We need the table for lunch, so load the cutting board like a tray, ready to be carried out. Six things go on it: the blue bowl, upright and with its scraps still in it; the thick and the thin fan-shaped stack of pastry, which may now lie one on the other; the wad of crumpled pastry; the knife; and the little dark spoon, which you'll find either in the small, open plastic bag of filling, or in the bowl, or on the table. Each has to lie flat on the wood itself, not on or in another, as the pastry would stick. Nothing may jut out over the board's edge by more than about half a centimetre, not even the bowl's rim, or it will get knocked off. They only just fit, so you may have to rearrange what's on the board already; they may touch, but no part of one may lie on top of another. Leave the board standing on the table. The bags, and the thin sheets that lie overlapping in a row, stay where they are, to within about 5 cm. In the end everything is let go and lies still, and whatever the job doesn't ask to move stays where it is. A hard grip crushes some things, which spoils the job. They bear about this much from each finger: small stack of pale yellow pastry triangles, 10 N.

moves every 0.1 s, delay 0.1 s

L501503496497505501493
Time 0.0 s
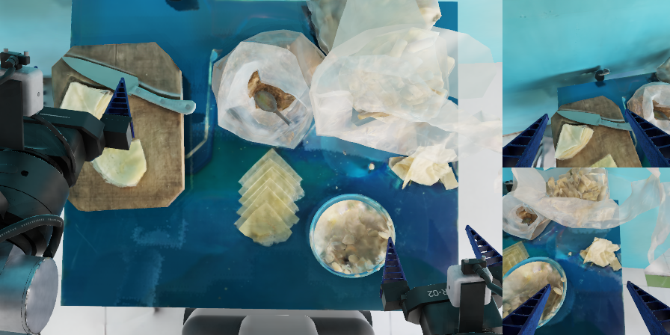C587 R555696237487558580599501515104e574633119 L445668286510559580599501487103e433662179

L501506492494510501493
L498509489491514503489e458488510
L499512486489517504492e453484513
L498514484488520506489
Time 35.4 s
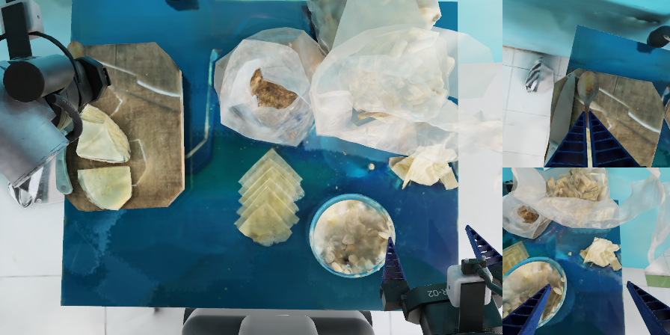C587 R555696237487558580599501515104e574633119 L435697289494594535596496527006e398615219

L501498502
hold
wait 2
L500506499
L500512498500501499500
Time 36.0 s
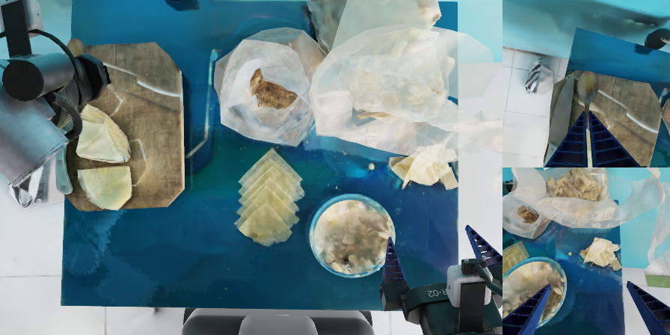C587 R555696237487558580599501515104e574633119 L436697290494593536596496527006e399615219

L499518497
L498519498
L499514498
L498509498
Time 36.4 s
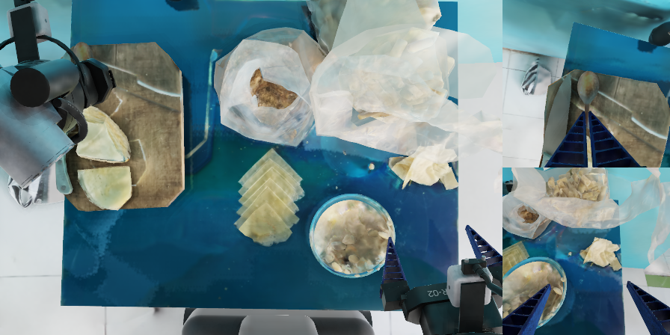C587 R555696237487558580599501515104e574633119 L436703289496593535596495526006e399618218

L499504500
L499503499
L499502499
hold
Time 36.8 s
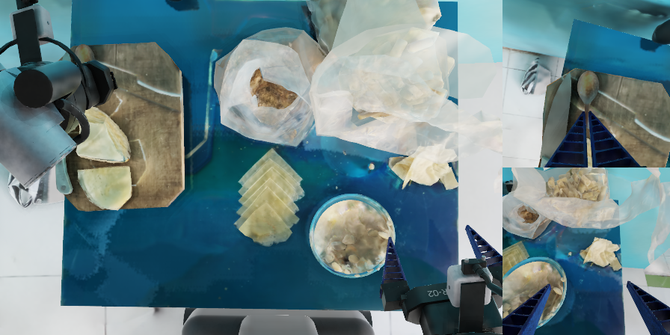C587 R555696237487558580599501515104e574633119 L436704289495593535596495526006e399618218

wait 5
L500500500500500501514
L500500500500500500507
hold
hold
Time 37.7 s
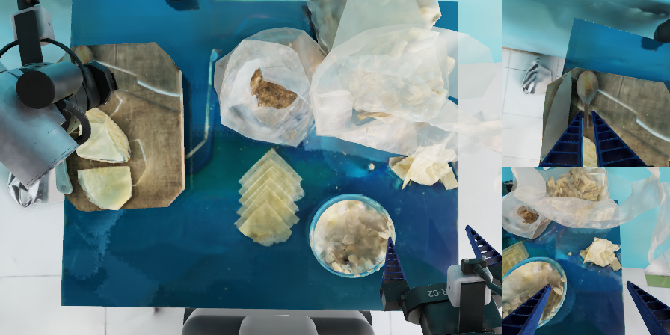C587 R555696237487558580599501515104e574633119 L436704289495593535596495526014e399618218

hold
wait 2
L502491496
L504483492499501500500
L516477485498503499500
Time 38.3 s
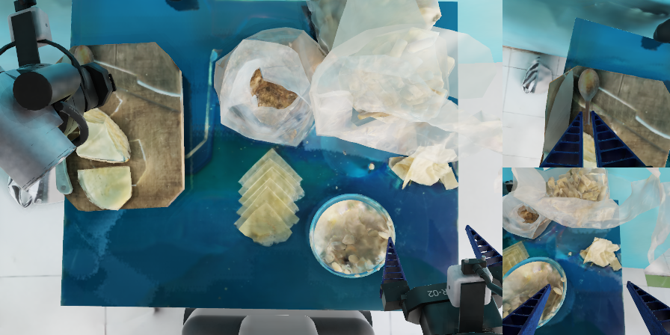C587 R555696237487558580599501515104e574633119 L436701287495594534596495526014e399617218

L526475480498503498500
L541481472496505497500
L550487466495506497500
L557491463494507497500
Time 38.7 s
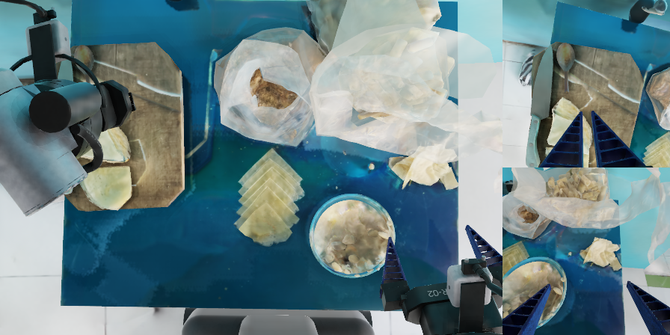C587 R555696237487558580599501515104e574633119 L451693277500596529597493522014e400616220

L556493463493507497500e522517512
L555494463494507496500e525519511
L555496463494506496500
L554498462493507497500
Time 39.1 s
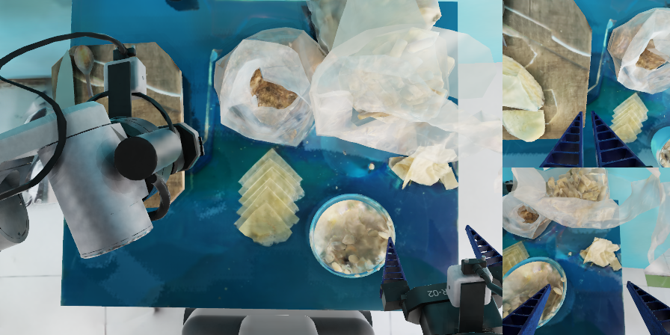C587 R555696237487558580599501515104e574633119 L473691262507598519599490514014e410622225

L555499462493507497500
L554502463494507497500
L553503463494507498500
L551505464493506498500
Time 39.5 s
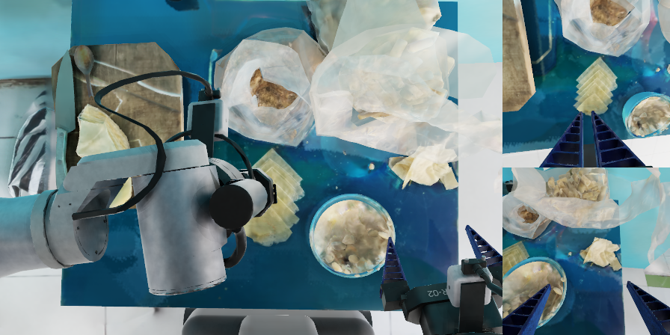C587 R555696237487558580599501515104e574633119 L496692246512599509599487506014e425627230

L550506465493506498500
L539511473495505499500e533503505
L530515480497504499500e525501503
L514510491
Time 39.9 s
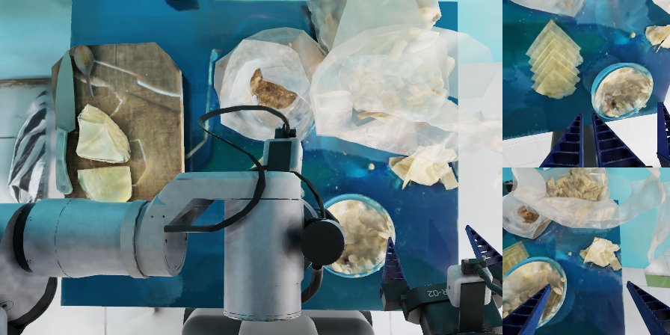C587 R555696237487558580599501515104e574633119 L514696235516599500599484500014e438630232

L504503497
hold
hold
R506501504499500500500 L501506501
R513502508497501499500 L502512501
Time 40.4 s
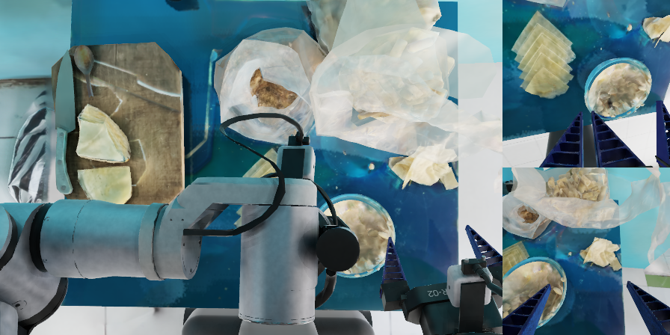C587 R556696238486558580599502515104e575634120 L515698235516599500599484500014e440631232

R519503511497501498500 L502515499
R520502513497501499500 L503515498
R520503511497502499500 L503515498
R517502510497501499500 L503515498
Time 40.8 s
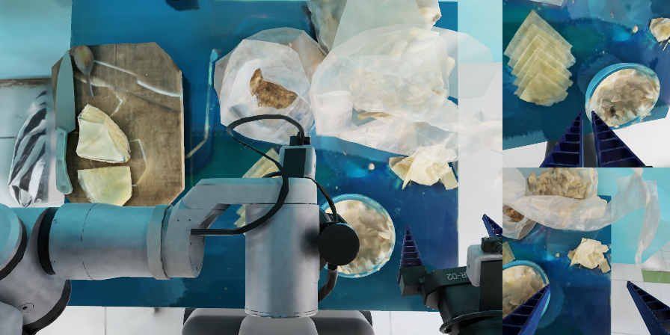C587 R563697242489562577599501513104e580637125 L516704235516599500599484499014e441633231

R509502505 L502511499
R504500503 L501507498
L501503499500500500487
L501501498500500500487
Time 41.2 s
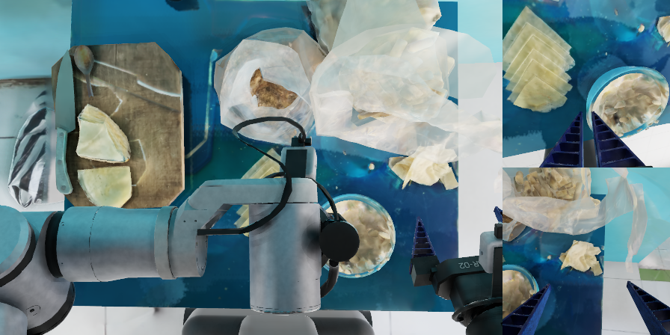C587 R566698244489564576599501513104e583638127 L516707235515599500599485500004e441634230

hold
hold
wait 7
L498494501
L496488502
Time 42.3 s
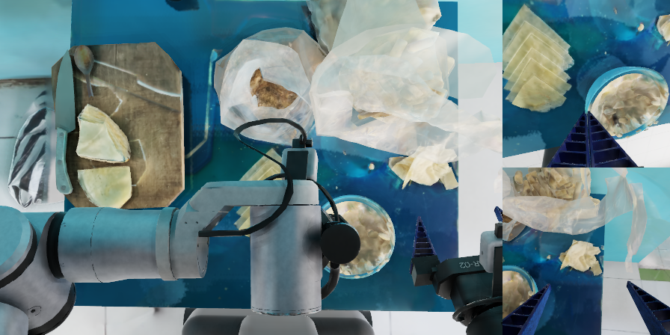C587 R566698244490564576599501513104e583638127 L516706234515599500599485500003e440633231

L490477509500497500498
L485469514500495499498
L473465523501493499498
L463464527501491499498
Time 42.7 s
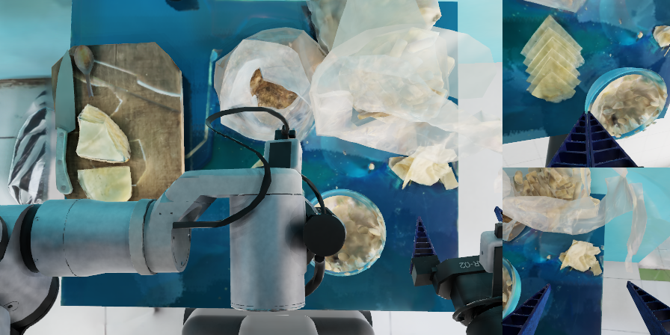C587 R566698244490564576599501513104e583638127 L509696238515599500599485506003e433629232

L457465532501489499498
L456467532501488499498
L452476534501487499498
L449484536501487499498
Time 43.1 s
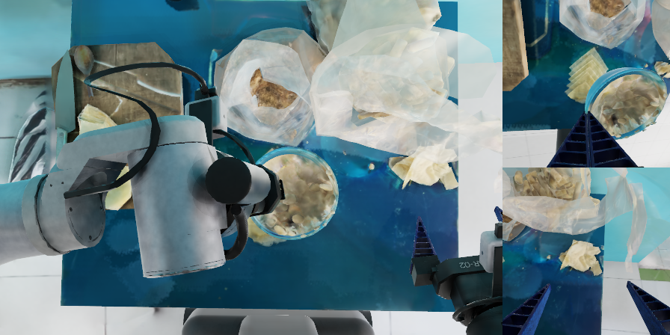C587 R566698244490564576599501513104e583638127 L489683251515599503596484522003e418621230

L447493537500486499498e462481486
L447497537500486499498e467484485
L446500537501486499498
L447501537501485499498
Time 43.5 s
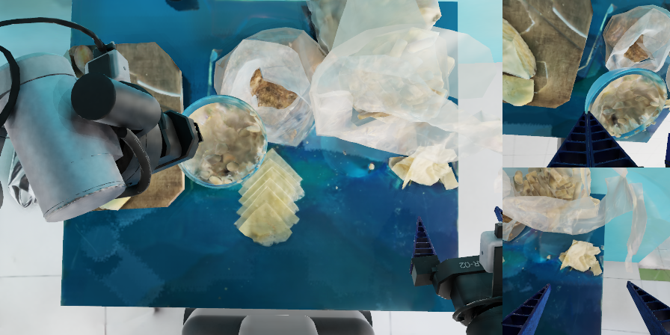C587 R566698244490564576599501513104e583638127 L467682265515599507590483540003e405615224

L447503536501485499498
L448504536501486499498
L458506529500489499498
L467506524500491499498
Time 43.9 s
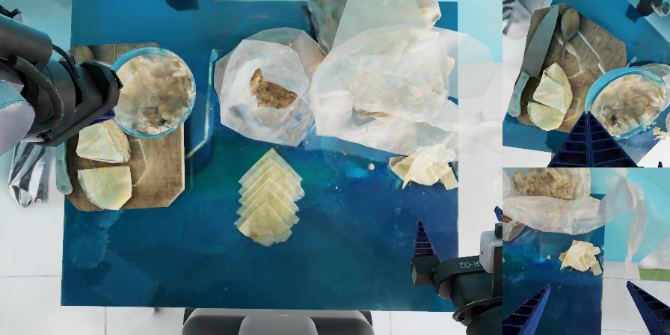C587 R566698244490564576599501513104e583638127 L446685278514599510581483556003e399613220

L483503513501495499498
L495499506e500504499
L501498503e501504500
L501498502
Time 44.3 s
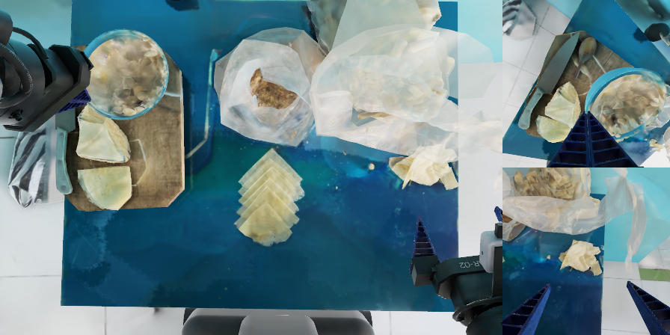C587 R566698244490564576599501513104e583638127 L442686280515598510579482559003e398614219

L500498502
L500498502
L500498502
L500498502
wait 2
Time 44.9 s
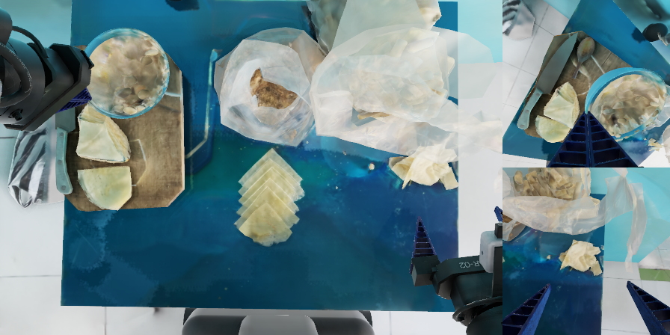C587 R566698244490564576599501513104e583638127 L442686281515598511579482559003e398614219

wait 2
L500506499500499500498
L500512499500498500498
L500518498
L500519498
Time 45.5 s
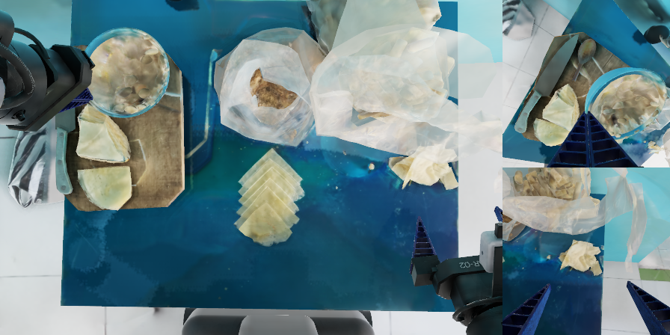C587 R566698244490564576599501513104e583638127 L442690281515598512578481560003e399616219

L500514498
L500509499
L500504499
L500502499
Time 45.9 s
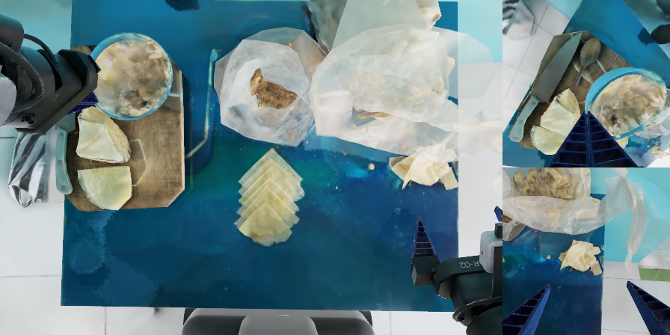C587 R566698244490564576599501513104e582639127 L442693281515598511577481560003e399617218

hold
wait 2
R495504503499501499500 L500501500500500500514
R491509506498501499500 L501501500499500500508
R487511510497501501500 L500493500
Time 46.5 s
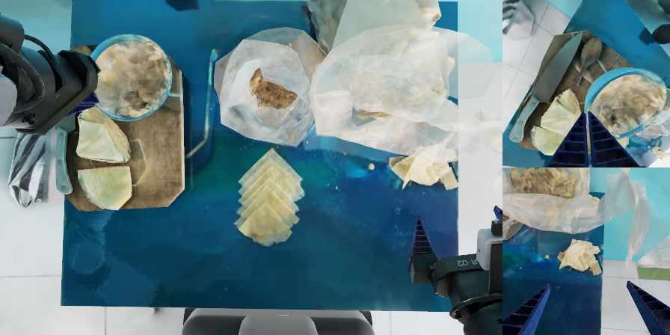C587 R564700245491566575599500512104e580642130 L442693281515598511578482560011e399616219

R489512511497501500500 L499486499499500501500
R492506507 L498475503499500503500
R496502502 L499468506497500504500
L501461513496500506539
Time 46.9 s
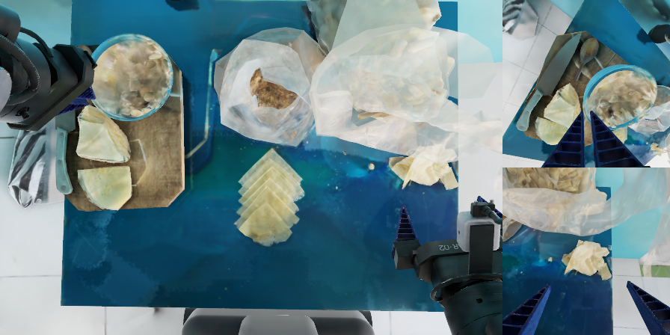C587 R562703247492567574599500511104e578646133 L441682282510599507578488561017e403612224

L503458517494500508539
L505464516494500507526
Re505498501 L504472513495499506508
Re505498501 L501486506497499504500
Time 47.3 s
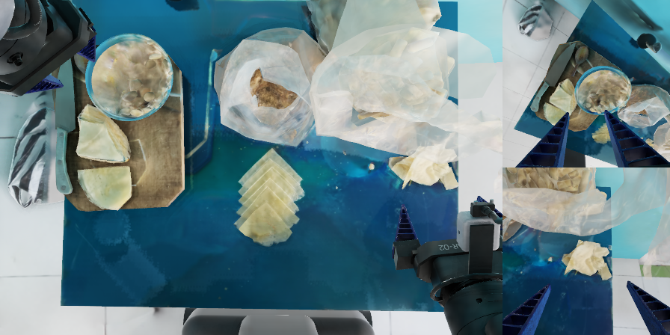C587 R561703247492567574599500511104e578646133 L443670287501600500579499561049e410606232

L500495503e503491503
L497501499e498495500
L497500500
hold
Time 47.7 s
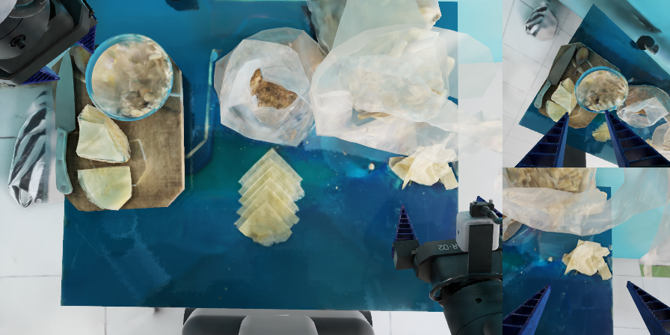C587 R561703248492567574599500511104e579645133 L443668288500600500579500561050e413603234

hold
hold
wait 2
R500506505
R500512511
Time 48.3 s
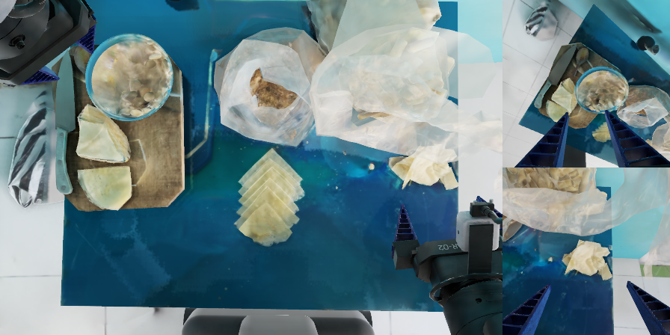C587 R561704248492567574599500511104e579646134 L442668288500600500579501561050e413603234

R498516516
R497517518
R497517519
R498517519e503510521
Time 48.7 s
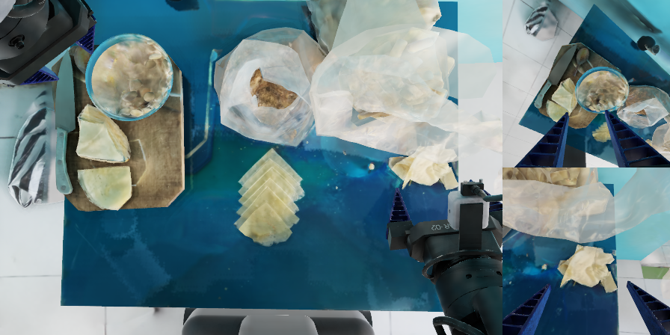C587 R560711256492567574599500511104e578651142 L442668288500600499579501561050e413603234

R498516518e504508520
R498516516
R498511511
R498507507
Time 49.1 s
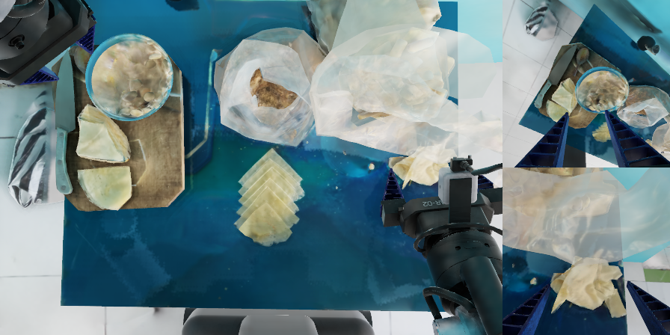C587 R560716262492567574599500511104e578654148 L442668288500600499579501561050e413603234

R499503504500500500495
R499501501500500500495
R499500500500500501490
R499500500500500501490
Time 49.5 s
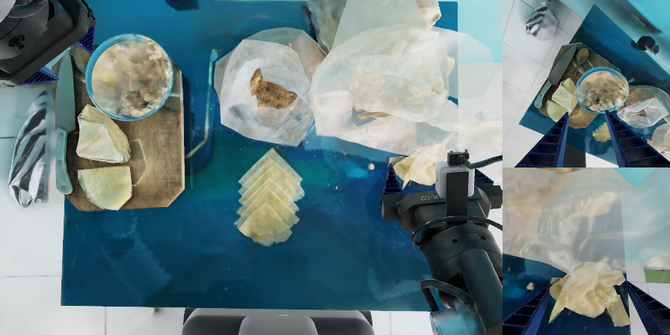C587 R559717263491567574599500511094e578654149 L442668288500600499579501561050e413603234

R500500500500500500490
R501500500500500500490
R500500500500500500490
R500500500500500500490
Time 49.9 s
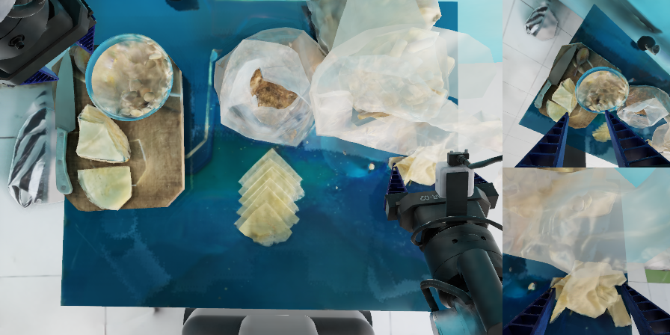C587 R559717263491567574599500511084e578654149 L442668288500600499579501561050e413603234

R501500500500500500490
R500500500500500500495
R500500500500500500495
R500500500500500500495
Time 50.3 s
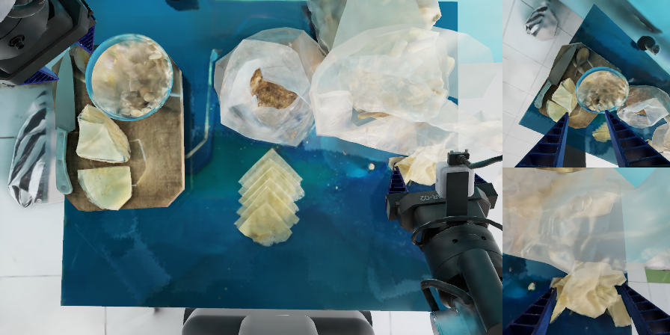C587 R560717263491567574599500511083e578654149 L442668288500600499579501561050e413603234

R500500500500500500505
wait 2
R498494500500499500500
R496488500500498500500
R486478500500494500500
R477473500500490500500
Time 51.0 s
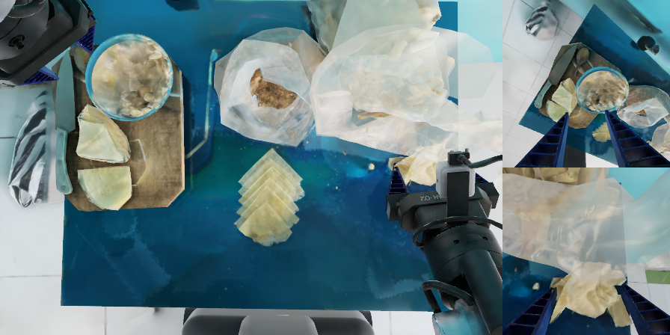C587 R558713262489568573599500515083e581654150 L442668288500600499579501561050e413603234

R460470502501484500500
R448472502501479500500
R440472502501476500500
R440472501501475500500
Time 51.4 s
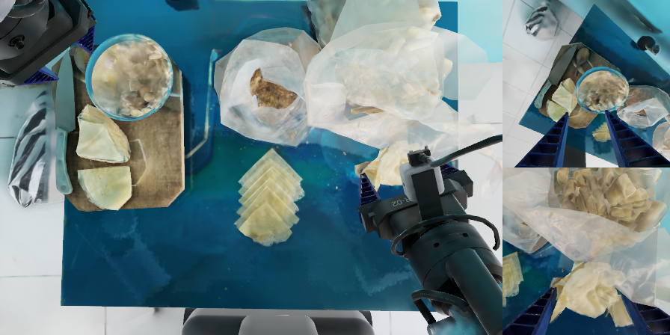C587 R538702262470568567591500542083e586653158 L442668288500600499579501561050e413603234

R438472501501475500500
R439474501501475500500
R437480500500474500500
R438487501500474499500
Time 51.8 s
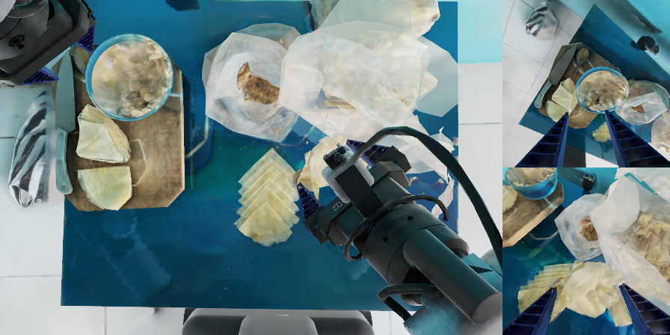C587 R512692261447568551569500572083e588654177 L442668288500600499579501561050e413603234

R437493501500474499500
R436496500500474500500
R437499500500474500500
R437501500501474499500
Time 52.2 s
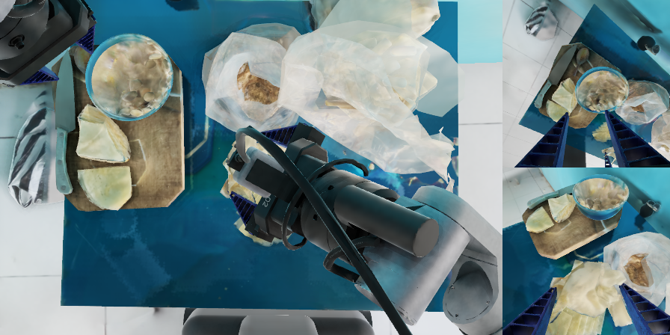C587 R486690260432568527537500593083e579652199 L442668288500600499579501561050e413603234

R438503500501474499500
R440505500500475499500
R455512501499482499500
R468518501499487499500
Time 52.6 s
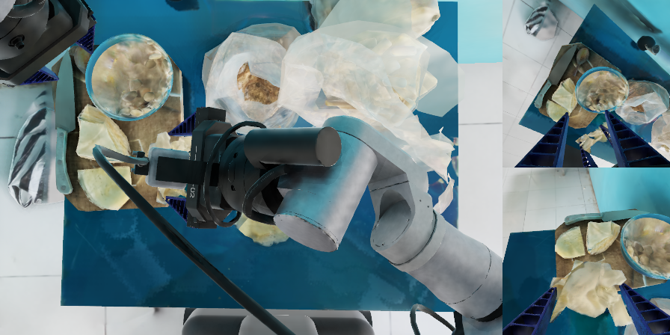C587 R462692259427568503502498600083e565648215 L442668288500600499579501561050e413603234

R486514500500494499500e488490513
R495504500e500494507
hold
hold
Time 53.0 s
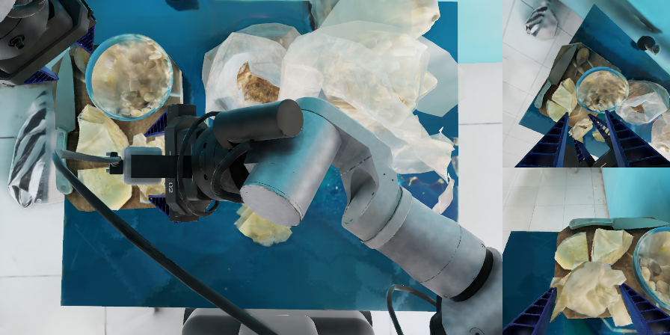C587 R458696259427569499497498600083e560645219 L442668288500600499579501561050e413603234

hold
R499506500
R498511500499501500500
R498517498
R499520498
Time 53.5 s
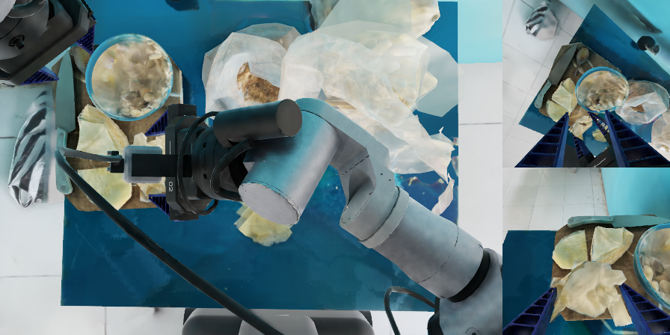C587 R458699259427569499498499600083e559645219 L442668288500600499579501561050e413603234

R500516499e504497503
R500509499e506494507
R502504501
R501502500
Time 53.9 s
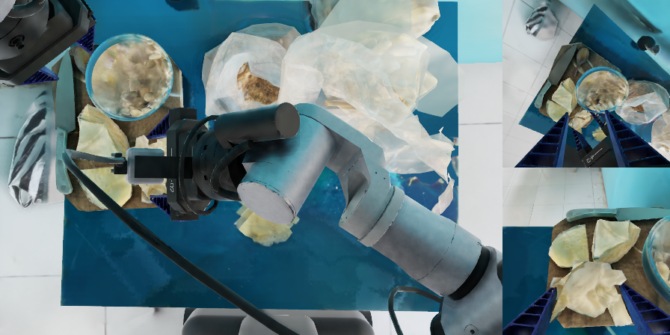C587 R458704259427569499498499600083e559645219 L442668288500600499579501561050e413603234

hold
hold
R500501500500500500520
R500501500500500500520
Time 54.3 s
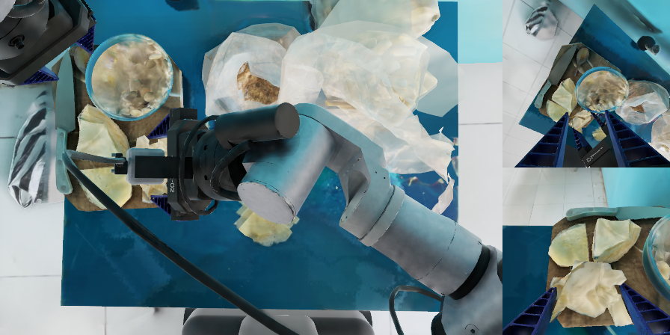C587 R458704259427569499498499600090e559644219 L442668288500600499579501561050e413603234

R501501500500500500512
hold
hold
hold
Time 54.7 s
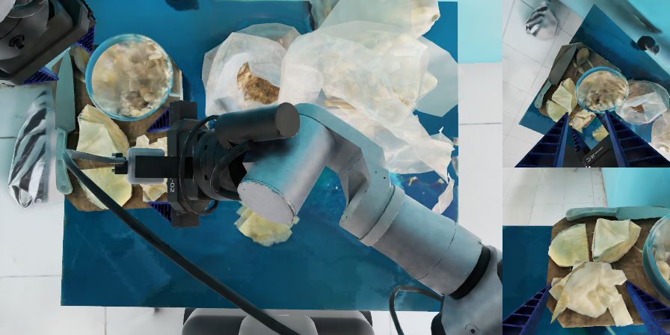C587 R458704259427569499498499600102e561644219 L442668288500600499579501561050e413603234

hold
R506495499
R512489499
R519479501
R524473501
R532468505501501499500
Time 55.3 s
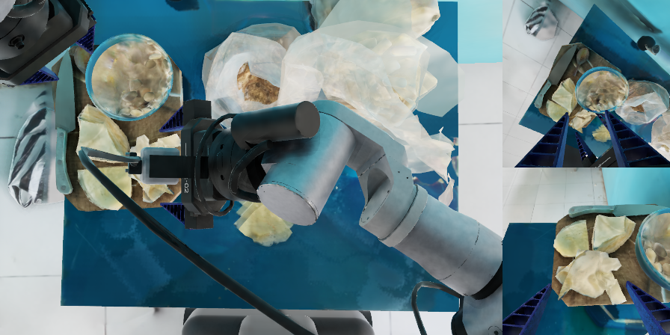C587 R466697259428569499498499600102e567642220 L442668288500600499579501561050e413603234

R536465507501502497500
R535475524500506489494
R531485538500509483494
R527493547499511479489
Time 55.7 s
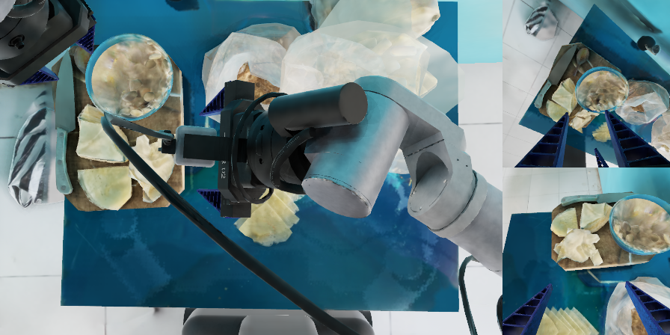C587 R481688268439579504507500600097e571635226 L442668288500600499579501562050e413603234

R526500548497512478489
R523503546496511479489
R525506545496512479489
R520506537496510483489
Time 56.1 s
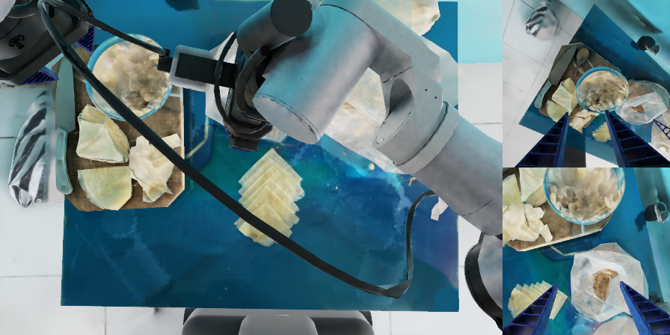C587 R492690287468594508523500597081e557622235 L442668288500600499579501562050e413603234

R516505529496508486489
R509503515497505493489
R503500504499502498489
R500499501500500500489
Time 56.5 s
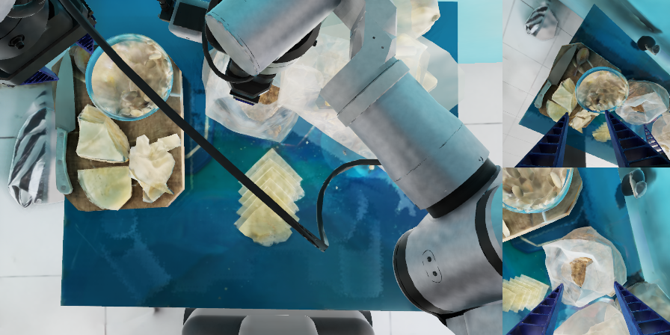C587 R496692294480598506530500595065e543613238 L442668288500600499579501562050e413603234

R498499500501499500489
R498499500500500500489
R499499500500500500489
R498499500500500500489
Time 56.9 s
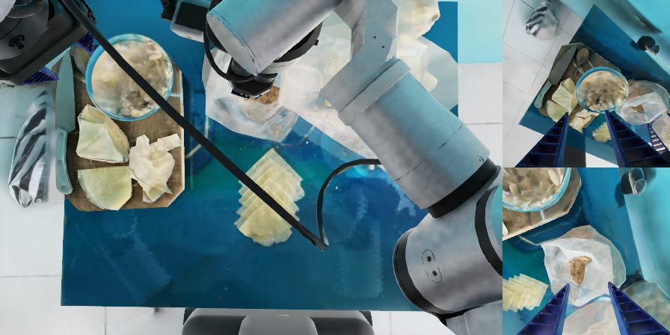C587 R496691294481598506530500595047e543613238 L442668288500600499579501562050e413603234

R498499500500499500489
R499500500500500500489
R499500500500500501491
R499500500500500500495
